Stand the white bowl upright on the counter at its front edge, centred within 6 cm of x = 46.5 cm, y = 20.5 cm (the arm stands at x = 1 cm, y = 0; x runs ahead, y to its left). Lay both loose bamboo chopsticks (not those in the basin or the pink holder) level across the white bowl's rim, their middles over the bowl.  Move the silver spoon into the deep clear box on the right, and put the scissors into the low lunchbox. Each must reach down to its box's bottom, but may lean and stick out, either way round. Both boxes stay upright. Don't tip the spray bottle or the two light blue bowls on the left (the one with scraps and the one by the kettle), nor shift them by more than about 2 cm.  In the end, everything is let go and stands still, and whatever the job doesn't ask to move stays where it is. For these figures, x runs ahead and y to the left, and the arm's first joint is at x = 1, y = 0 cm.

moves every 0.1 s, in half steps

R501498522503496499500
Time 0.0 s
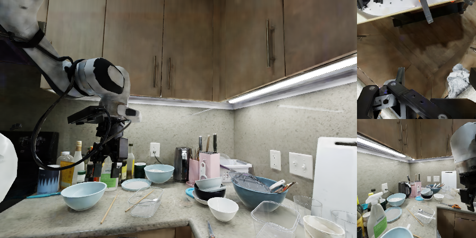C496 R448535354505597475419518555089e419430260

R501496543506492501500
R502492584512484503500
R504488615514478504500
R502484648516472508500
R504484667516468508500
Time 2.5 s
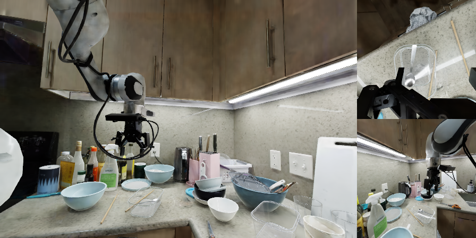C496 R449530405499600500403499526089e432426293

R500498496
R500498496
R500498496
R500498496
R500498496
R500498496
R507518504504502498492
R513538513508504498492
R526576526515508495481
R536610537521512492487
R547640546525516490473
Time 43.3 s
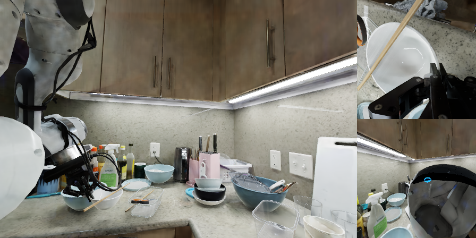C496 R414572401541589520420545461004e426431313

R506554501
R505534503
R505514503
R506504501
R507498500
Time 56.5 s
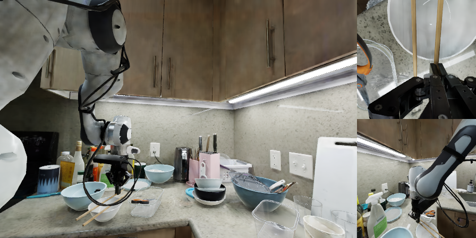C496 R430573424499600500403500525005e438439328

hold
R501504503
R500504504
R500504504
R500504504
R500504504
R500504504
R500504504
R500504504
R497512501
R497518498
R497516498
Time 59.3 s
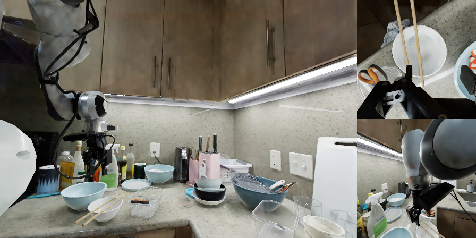C496 R415549406513599496408514537069e428428305

R500478462494508494500
R502486471495506497500
R500490477495504497500
R501490479
R501490479
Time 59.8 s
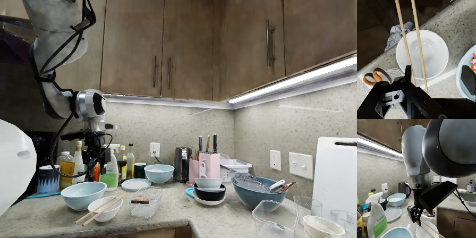C496 R415547404515599494410516540071e428428302

R500490481
R500490481
R500490486
R499492490
R500494493
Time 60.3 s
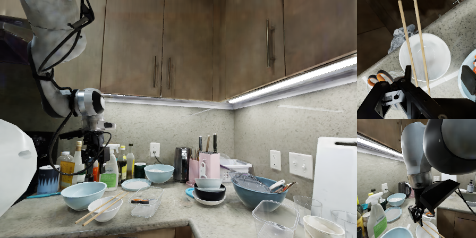C496 R415546402516598493410517540071e427428301

hold
hold
hold
hold
hold
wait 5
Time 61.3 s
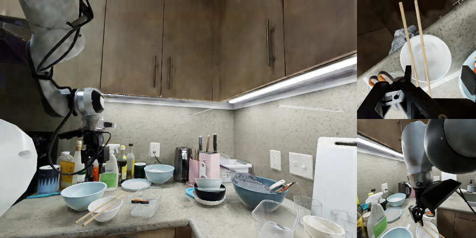C496 R415546401516598492410518540071e427427301

hold
hold
hold
hold
hold
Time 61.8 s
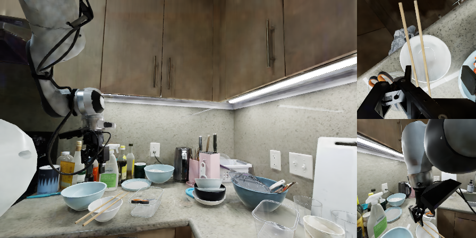C496 R415546401516598492410518540071e427427301

hold
hold
hold
hold
hold
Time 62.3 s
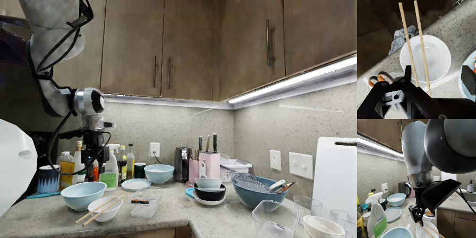C496 R415546401516598492410518540071e427427301

done
